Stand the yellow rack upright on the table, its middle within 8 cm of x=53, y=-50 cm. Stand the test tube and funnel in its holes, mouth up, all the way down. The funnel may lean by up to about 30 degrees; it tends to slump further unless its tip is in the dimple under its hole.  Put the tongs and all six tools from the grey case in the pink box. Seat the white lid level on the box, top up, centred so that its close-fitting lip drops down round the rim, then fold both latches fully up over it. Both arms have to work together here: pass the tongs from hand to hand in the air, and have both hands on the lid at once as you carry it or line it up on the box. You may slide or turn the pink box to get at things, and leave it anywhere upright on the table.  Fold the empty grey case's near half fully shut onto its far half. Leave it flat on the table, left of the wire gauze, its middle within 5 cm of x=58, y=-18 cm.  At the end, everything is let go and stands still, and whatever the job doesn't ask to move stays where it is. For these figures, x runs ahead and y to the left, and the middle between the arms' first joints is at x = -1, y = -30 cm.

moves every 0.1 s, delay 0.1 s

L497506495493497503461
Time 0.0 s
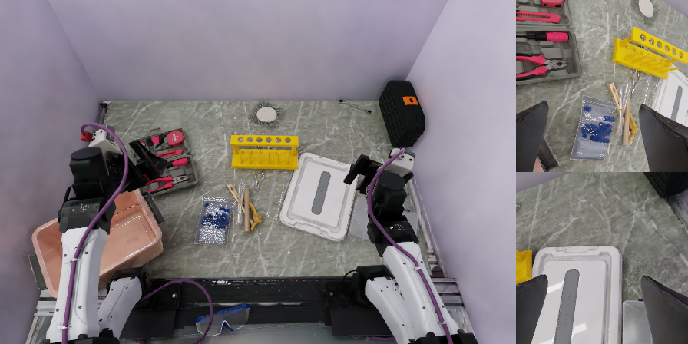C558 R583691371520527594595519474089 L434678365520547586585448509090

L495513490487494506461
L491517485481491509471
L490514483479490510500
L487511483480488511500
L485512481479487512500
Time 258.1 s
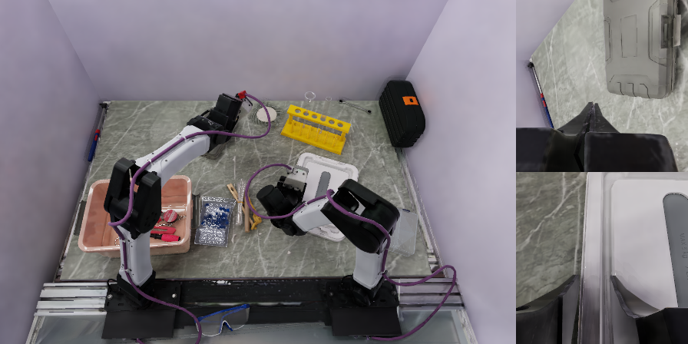C558 R535735380530536588595499468030 L463698416483559579567565465000

R497504500 L471488476495504493500
R497503500 L466493470492505493500
R497503500 L471494477493504494500
R498503501 L471493477494505493500
R498502501 L472498474493506493500
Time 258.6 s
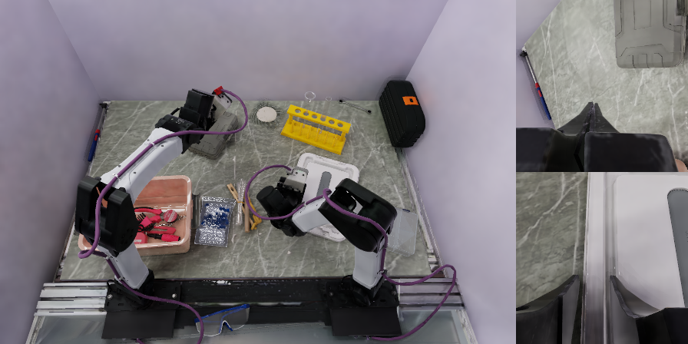C558 R534736380530536588595499468030 L452690408490564576573557462000

R498502500 L467503468491507493500
R498502500 L472502474493506495500
R499502499 L473500475494506494500
R499502500 L474503474493508493500
R499502499 L469506469491509492500
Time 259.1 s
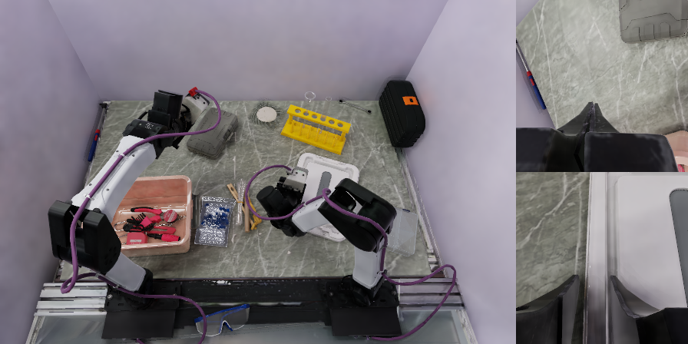C558 R534736380530536588595500468030 L442687399497568573577548458000

R499502499 L473505474493507494500
R499502499 L476504473493508494500
R500502500 L479505472493510493500
R500502500 L474507468491510492500
R500502499 L476507473493508493500
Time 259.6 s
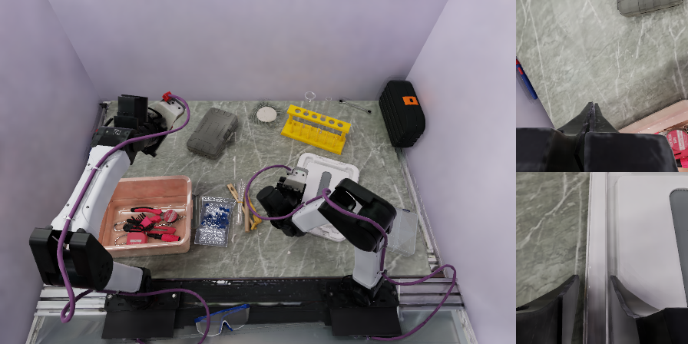C558 R534736380530536588595500468030 L429686389508573568580536452000

R499502499 L479505472493510493500
L481506471493511492500
L477506467491512490500
L480504473493510492500
L483500473494511491500
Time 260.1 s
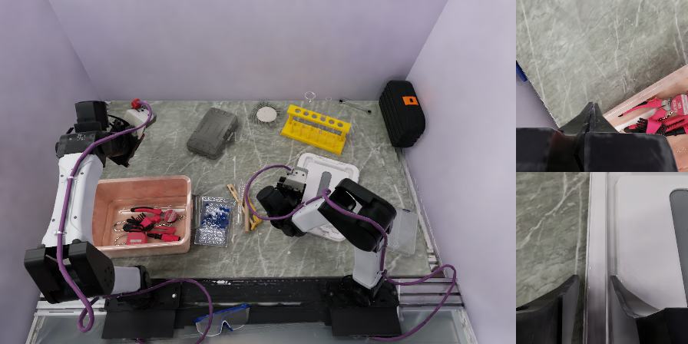C558 R534736380530536588595500468030 L416686378516577562582525448000

L484494474496512490500
L480491473497512489500
L481494478497510491500
L488499480496512491500
L494501483496512491500
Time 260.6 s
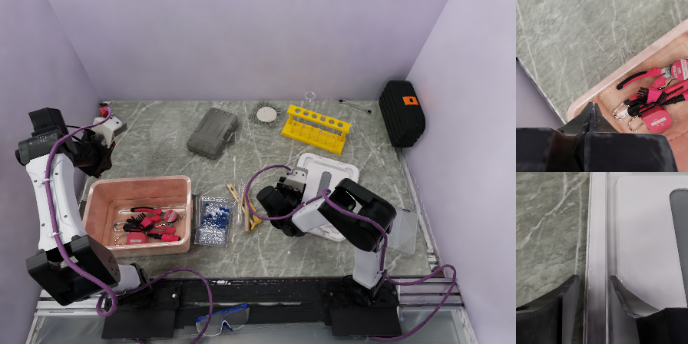C558 R534736380530536588595500468030 L405684368524579557582515445000

L494499484497511491500
L492498486498508491500
L496497489499508492500
L498498492499507492500
L499498493500507493500
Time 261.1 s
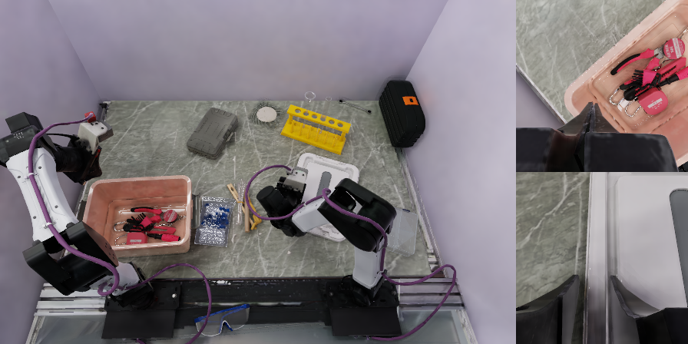C558 R534736380530536588595500468030 L400684363532580552579508440000

L499498494500506493500
L499498494500505493500
L498498495500505493500
L500498497501504494500
L502499499502504494500
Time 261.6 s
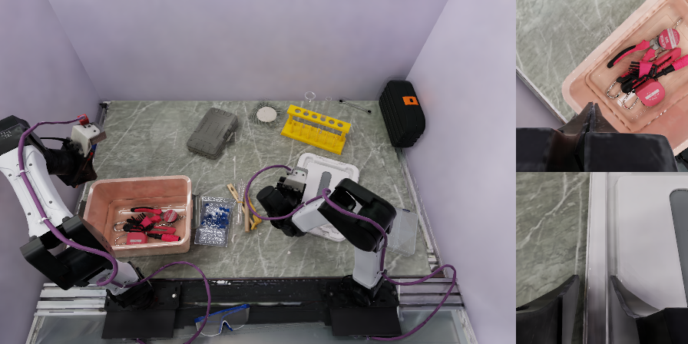C558 R534736380530536588595500468030 L398684360536580549578504437000

L504499501502503495500
L504499502502503495500
L504499502502503495500
L504499502502503495500
L503499502501502495500
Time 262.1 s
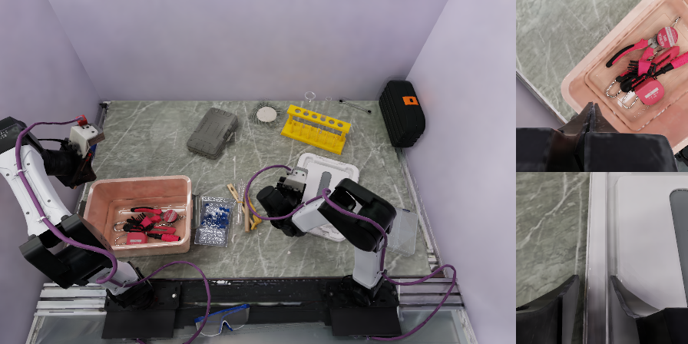C558 R534736380530536588595500468030 L398684359537579548577503436000

L501499502501501497500
hold
hold
hold
hold
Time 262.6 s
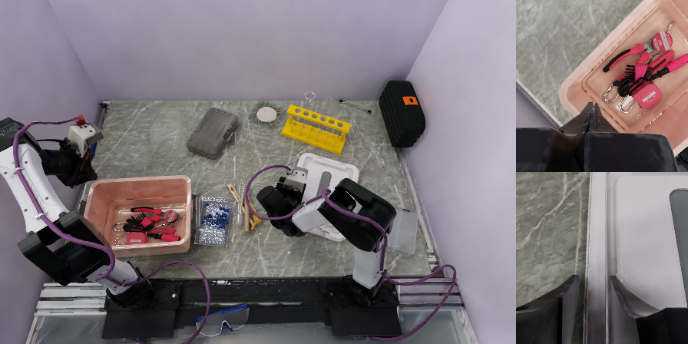C558 R534736380530536588595500468030 L398684360541577549576501435000

hold
R500501500499499499470
R500501500499499499470
R499502499499499500480
R500502499499499500484
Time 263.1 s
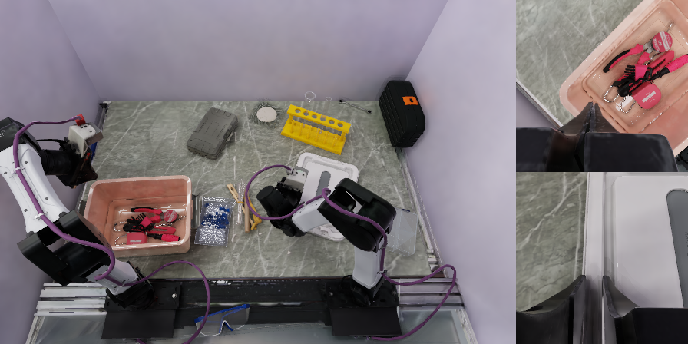C558 R534736381530536588595499468017 L398684360541577549576501435000

R500502499499499500484
R500502499499499500484
R500495499
R500488498
R500482498
R499475499
R499469500
R499464502
R499466504504502500490
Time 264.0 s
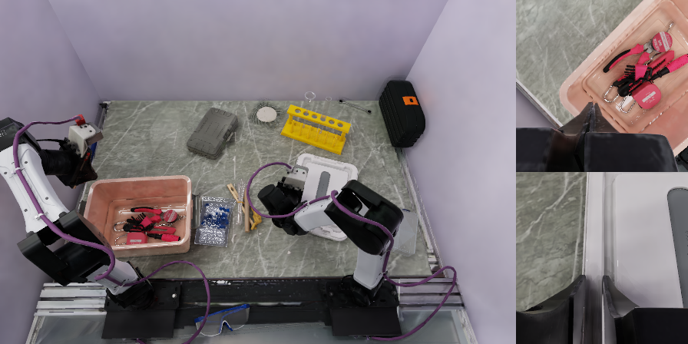C558 R534735379527541587596497472017 L398684360541577549576501435000

R500468506506503501490
R500470507508504501490
R500471508508505501490
R500471508509505501490
R500471508509505502490
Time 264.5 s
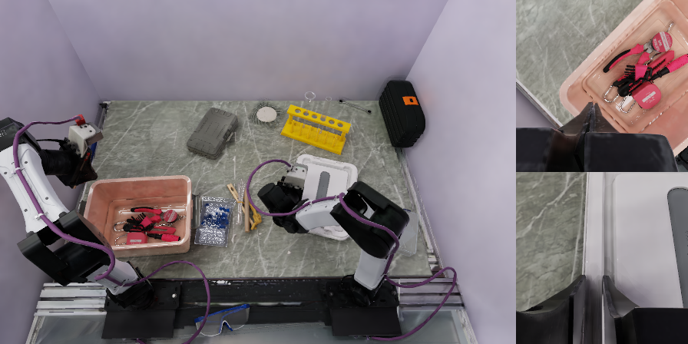C558 R534734378526544586596495473017 L398684360541577549576501435000

R500472508509505502490
R500475508509505502490
R501481507508505501490
R504489504506504499490
R505495502504503499490
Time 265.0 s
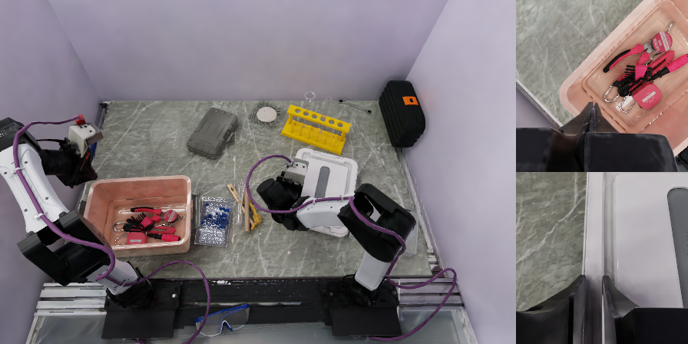C558 R533728380527540588596499472017 L398684360541577549576501435000

R503497502503502500490
R502499501
hold
R501503499
R502504498
